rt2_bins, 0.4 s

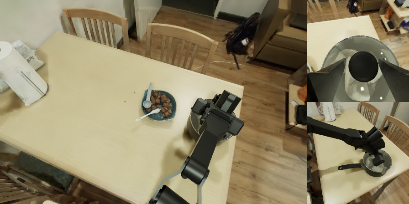R 545 -137 142, 65 -16 -74, -24 -97 1, 66. Camera 153 0 765, 48 18 -86, 37 -93 1

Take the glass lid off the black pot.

0 128 128 130 128 128 128 146
